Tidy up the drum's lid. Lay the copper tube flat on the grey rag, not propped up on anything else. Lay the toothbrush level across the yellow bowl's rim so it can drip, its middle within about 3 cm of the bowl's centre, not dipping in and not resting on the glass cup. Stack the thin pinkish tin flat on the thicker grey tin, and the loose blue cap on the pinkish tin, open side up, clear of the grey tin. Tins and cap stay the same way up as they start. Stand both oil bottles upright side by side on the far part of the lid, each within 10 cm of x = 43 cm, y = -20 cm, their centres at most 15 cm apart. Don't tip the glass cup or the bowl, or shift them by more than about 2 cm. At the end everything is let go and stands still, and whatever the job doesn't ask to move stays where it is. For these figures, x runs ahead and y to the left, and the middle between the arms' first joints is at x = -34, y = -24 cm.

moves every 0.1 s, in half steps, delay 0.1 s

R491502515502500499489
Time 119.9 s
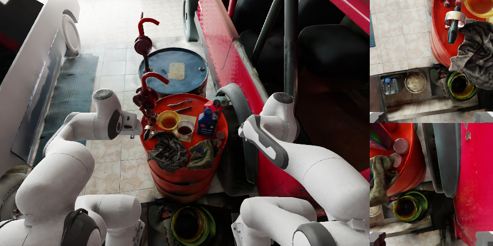C556 R587705366499600498600500495078e585617253 L431706368500600499600500501078e432617254

R482502531503500501489
R464506563504498500500
R447512588504498500505
R429520616506498501500
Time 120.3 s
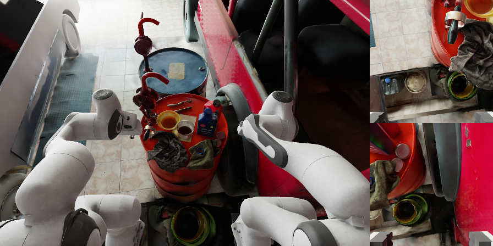C556 R585704371500600502600500497066e585616257 L431706368500600499600500501078e432617254

R418526632506498501500
R416528643506498501500
R413530647506500501500
R415530649504500502500
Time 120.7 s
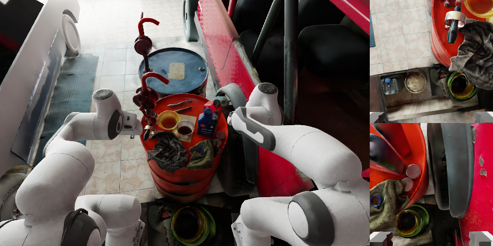C556 R574706389501600508600499499066e584612274 L431706368500600499600500501078e432617254

R416530651506500501500
R416530651506500501500
R417530652507500500500
R421530647507498500500
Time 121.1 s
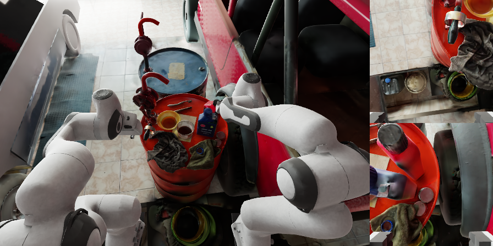C556 R563708409500599513600500500066e582612293 L431706368500600499600500501078e432617254

R425528643507498500500
R436526626506498498500
R443524612506500498500
R454522591
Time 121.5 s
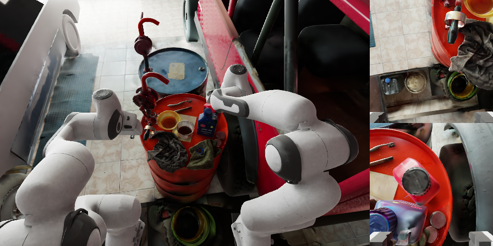C556 R553710426499599517600500502066e580615309 L431706368500600499600500501078e432617254

R460518575503500498500
R473514550
R483512532
R490510518
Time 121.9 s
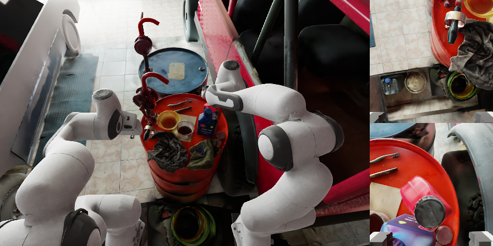C556 R549712434499598518600500503066e579618317 L431706368500600499600500501078e432617254

R493508511
R494506509
R494506509
R494508506
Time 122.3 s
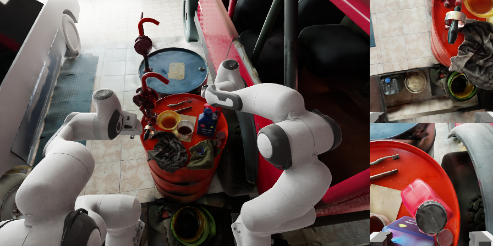C556 R549712435500598519600500502066e578619318 L431706368500600499600500501078e432617254

R496506505
R498504501
hold
hold
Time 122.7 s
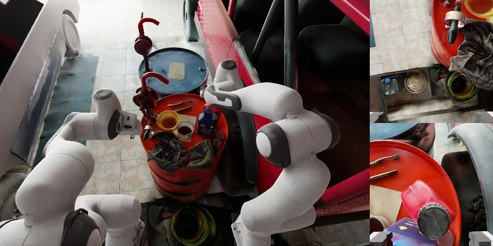C556 R548713435500598519600500502066e578619320 L431706368500600499600500501078e432617254

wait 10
R503512501
R502524503
R505544508
R506564513
R505570518
R505570523
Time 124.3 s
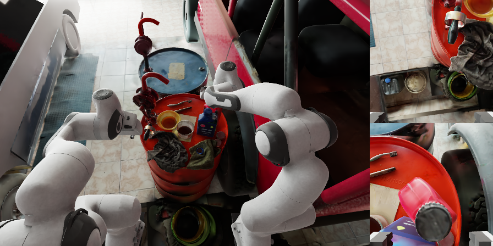C556 R548718435501599516600499502066e578621322 L431706368500600499600500501078e432617254

R505560523507502503500
R506548520507502503500
R505534516506502501500
R505524511
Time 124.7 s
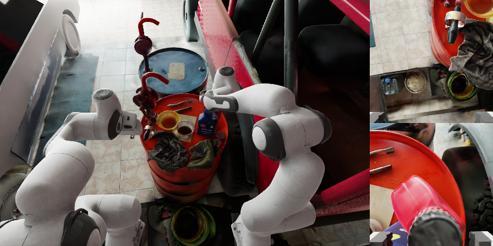C556 R549725437500599516600499502066e578623326 L431706368500600499600500501078e432617254

R506516510
R505512508506500501500
R505512508507500503500
R505512508507500503500
R505512508506500501500
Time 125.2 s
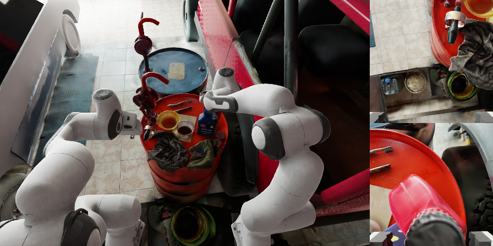C556 R549726437501599517600499502066e578623327 L431706368500600499600500501078e432617254

R507512507
R506512506
R506512506
R504508502
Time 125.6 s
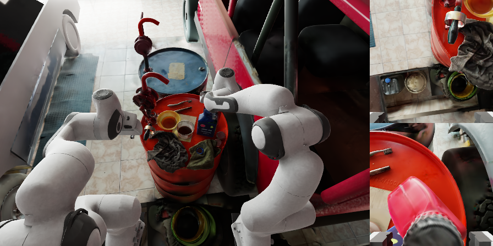C556 R549727437500598518600500501066e578623327 L431706368500600499600500501078e432617254

hold
hold
hold
hold
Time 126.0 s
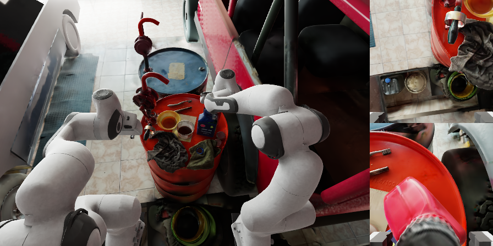C556 R549728438500598519600500502066e578624327 L431706368500600499600500501078e432617254

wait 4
R500498500500500500460
R500498500500500500460
R500498500500500500460
R500500500500500500460
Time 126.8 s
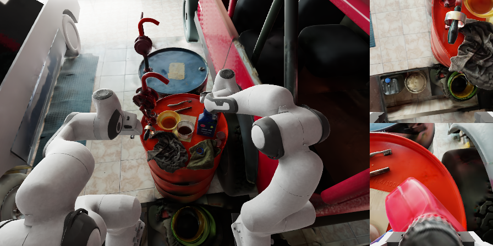C556 R549727438500598519600500502043e578623327 L431706368500600499600500501078e432617254

R500500500500500500460
R500500500500500500460
R500486500
R500472500
R501460502
R502448503500502500490
R511444514503508501490
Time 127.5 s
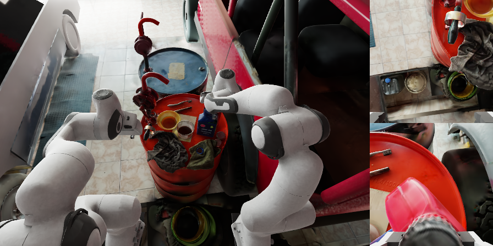C556 R549727438500598519600499502043e578623327 L431706368500600499600500501078e432617254

R516444525506514501490
R524452530507524500490
R527462531507530500490
R525470517504538500490
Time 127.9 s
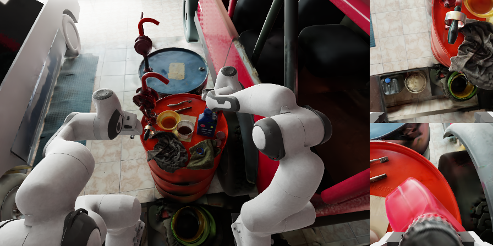C556 R553723440502598521600500494043e578623326 L431706368500600499600500501078e432617254

R523476507503542501490
R520480494499544503490
R520482483498544501490
R514484474497542502490
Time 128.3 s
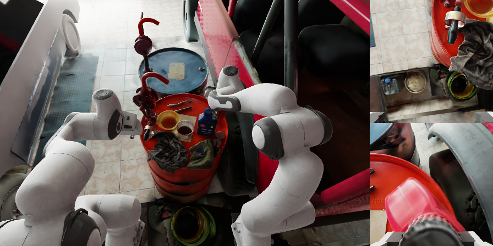C556 R557724440505598521597500474043e578623326 L431706368500600499600500501078e432617254

R513484468497540502490
R507484467497534499490
R506484468497528499490
R504488473499522498490
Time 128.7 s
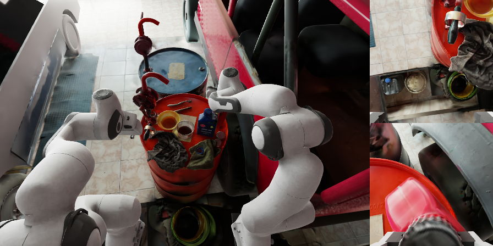C556 R558726437508598517591500459043e578622325 L431706368500600499600500501078e432617254

R503492479500516500490
R503492486500512500490
R502490492502508499490
R503490493502506499490
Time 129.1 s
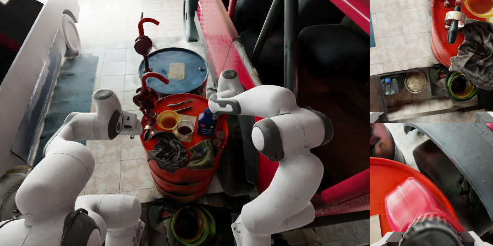C556 R558727435509598516589500454043e577622325 L431706368500600499600500501078e432617254

R503492493
R503492493
R503494493
R503494493
R504494495
R504494495
R504494495
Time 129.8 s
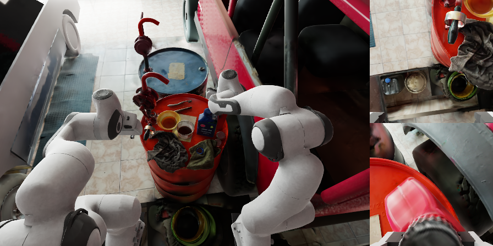C556 R558727435509598516588500453043e577622325 L431706368500600499600500501078e432617254

R504494495
R502494496
R501494497
R500494500
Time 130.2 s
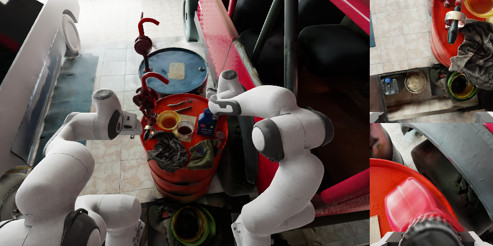C556 R559727434510598516588499452043e577622324 L431706368500600499600500501078e432617254

R498494501
R497494502
R498494504
R498494504
R498494504501500502525
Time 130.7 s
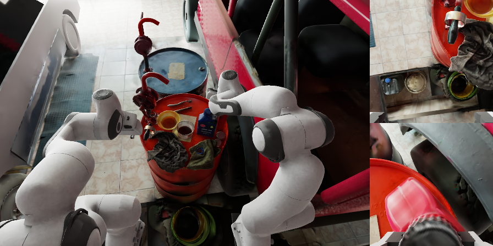C556 R559727434510598516588499452043e577621323 L431706368500600499600500501078e432617254

R498494504501500502525
R498496504501500502524
R498504501498500501507
R499516498
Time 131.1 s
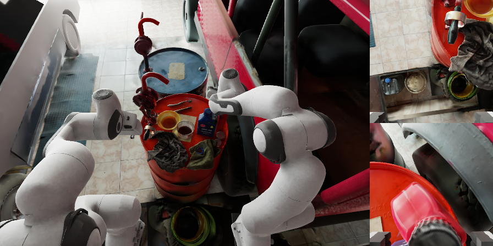C556 R559724435509598519588501452067e578621323 L431706368500600499600500501078e432617254

R500522496
R500522496
R499518498
R498510501
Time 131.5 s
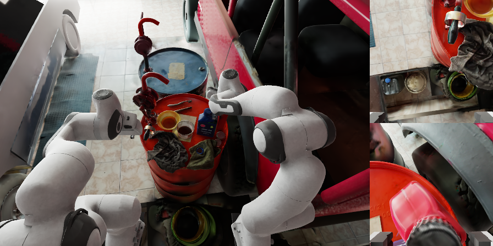C556 R559726434509598517588500452066e578621323 L431706368500600499600500501078e432617254

R497486499
R495462496
R493440493
R491424489
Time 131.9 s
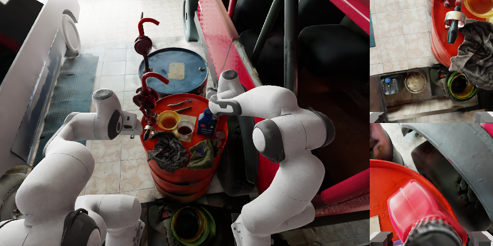C556 R559725434510598517588500452066e578621322 L431706368500600499600500501078e432617254

R486426490500494500500
R480436491499490498500
R471452499497478499466
R462466507496468498466
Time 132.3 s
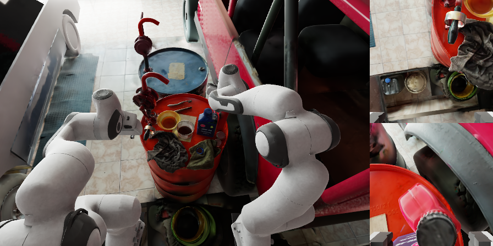C556 R557716434510598518589500455052e578619319 L431706368500600499600500501078e432617254

R454476520498458497481
R446484527498450497500
R442496535500446496508
R440504540500444496500
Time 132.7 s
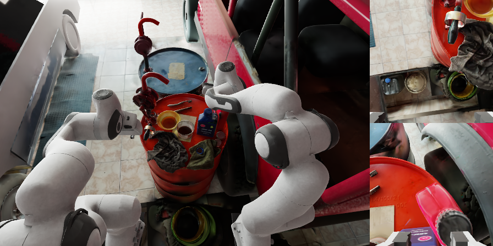C556 R550713436508598521597498476033e577619320 L431706368500600499600500501078e432617254

R440514543501444497500
R442518546502444499500
R442524546503442501500
R443526548504442502500
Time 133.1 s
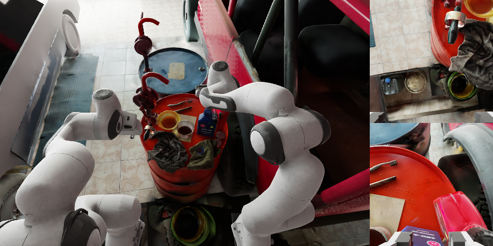C556 R541716440504598522600495503031e575622325 L431706368500600499600500501078e432617254

R445532547504442502500
R446534549505442504500
R447538548505442504500
R446538546504444507500
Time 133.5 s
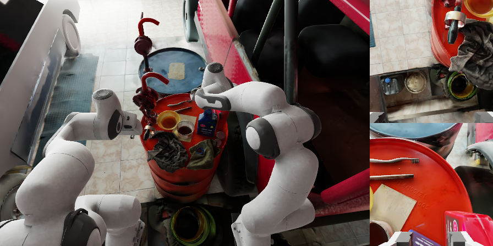C556 R533722444498597523595494531031e574626331 L431706368500600499600500501078e432617254

R446540546504444507500
R446540546504442507500
R446542546504442507500
R445544547504442507500
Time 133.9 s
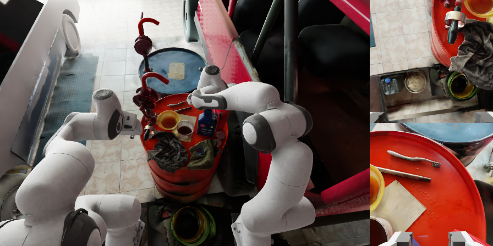C556 R526729447491597522582495557031e574632338 L431706368500600499600500501078e432617254

R445544547504444510500
R445546547504444510500
R446546549504442510500
R446548549504442510500
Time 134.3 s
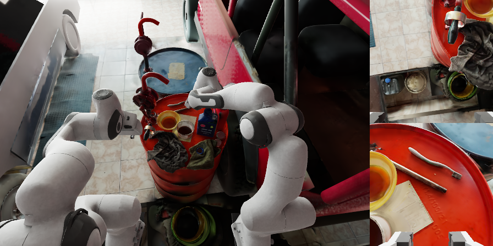C556 R519737451484597519563496577031e574640345 L431706368500600499600500501078e432617254

R446548546502442511500
R446548546501442509500
R448548545500442507500
R449546547500442507500
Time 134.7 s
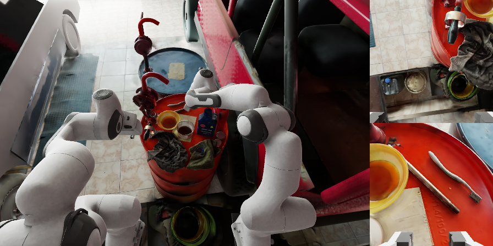C556 R511745455476596513539497592031e574650353 L431706368500600499600500501078e432617254

R449546547500442507500
R450548548500442507500
R455546548500444507500
R456546547500448504500
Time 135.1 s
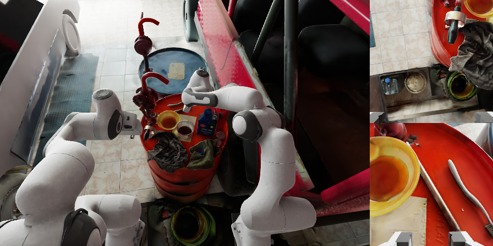C556 R504753458471596504512499599031e572662358 L431706368500600499600500501078e432617254

R460540545500454504500
R463536542502458503500
R470526538502466503500
R476518534502472503500
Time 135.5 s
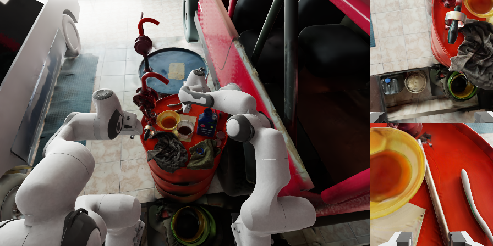C556 R499759461469595497491501600031e569674362 L431706368500600499600500501078e432617254

R486508530502482503500
R493500526504488502500
R498494520503494501500
R501492516
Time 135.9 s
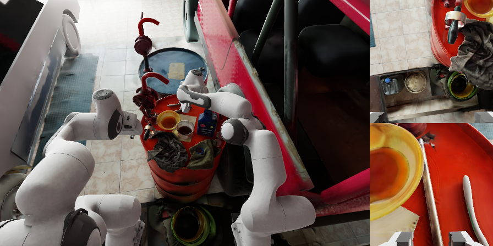C556 R497762463468595495485500599031e566681363 L431706368500600499600500501078e432617254

R500490512
R500490512
R499492510
R499496506
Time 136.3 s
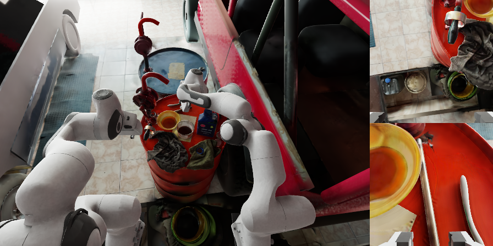C556 R497761464469595495484500599031e565683363 L431706368500600499600500501078e432617254

hold
hold
hold
hold
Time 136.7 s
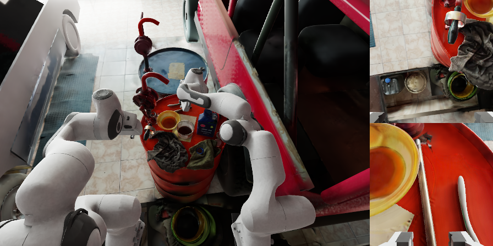C556 R497761465469595495483500599031e565684363 L431706368500600499600500501078e432617254

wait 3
R503510501
R504522502501498502500
R503540505
R504554507
R502558511
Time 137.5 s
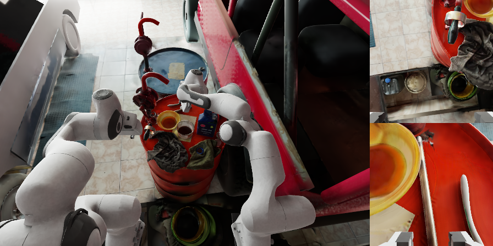C556 R497764464468595494482500598031e565686363 L431706368500600499600500501078e432617254

R500556512502502503500
R499546513
R498536511
R496524509
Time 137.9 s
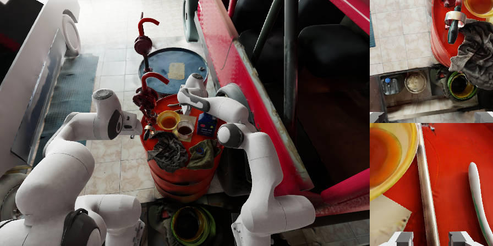C556 R498772464468594493482501598031e564692363 L431706368500600499600500501078e432617254

R498516508
R497510507
R499506506
R499504506
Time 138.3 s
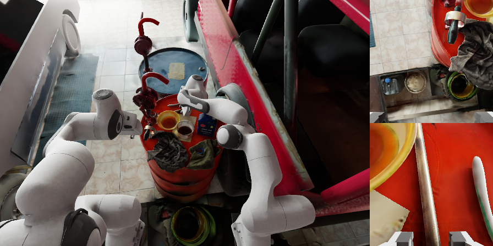C556 R498774464467594493482501598031e563694363 L431706368500600499600500501078e432617254

R497504507
R497504507
R499504506
R499504506
R498504504
R500504500
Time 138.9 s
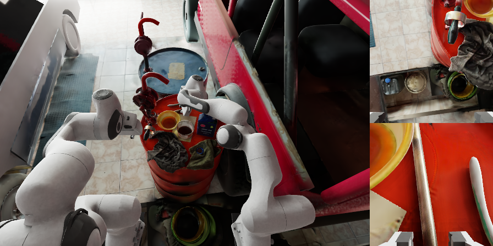C556 R498774465467594495483499599031e563694363 L431706368500600499600500501078e432617254

R500504500
hold
hold
hold
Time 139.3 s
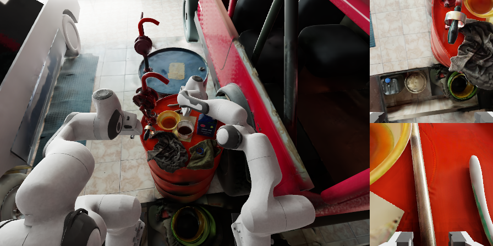C556 R498775465467594496483499599031e563694363 L431706368500600499600500501078e432617254

hold
R499498498
R499500498
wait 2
R499500498498500501470
R500500500498500501470
R500500500500500500484
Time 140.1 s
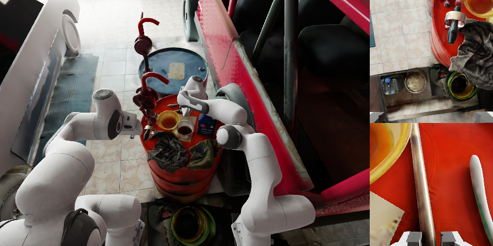C556 R498775465467594495483499599013e563694363 L431706368500600499600500501078e432617254

R502500499500500500488
R502500499500500500488
R502500499500500500488
R502482499
R502464499
R502442499
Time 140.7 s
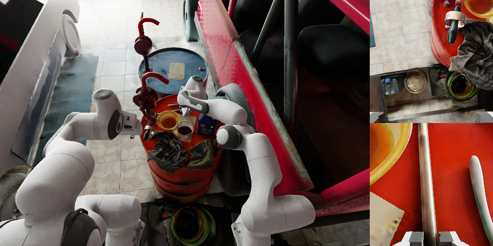C556 R498774465467594495483499599013e563693363 L431706368500600499600500501078e432617254

R502424499
R507414493498498497490
R513412483496496493490
R527410457490490485490
